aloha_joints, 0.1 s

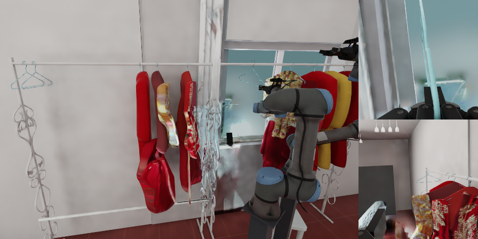R joints -63 -24 -86 -61 111 4, -5 -327 1899, 66 74 14, 75 -66 -3, 87. L joints -147 -100 -97 26 116 7, 351 -295 1653, 85 -52 12, -51 -86 -8, 5. Camera -255 1110 1781, 72 -63 -28, -66 -75 0
[-2.570, -1.751, -1.702, 0.453, 2.016, 0.128, 0.05, -1.099, -0.415, -1.503, -1.070, 1.936, 0.073, 1.00]

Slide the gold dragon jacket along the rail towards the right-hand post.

[-2.566, -1.759, -1.691, 0.449, 2.011, 0.126, 0.00, -1.099, -0.415, -1.503, -1.070, 1.936, 0.073, 1.00]
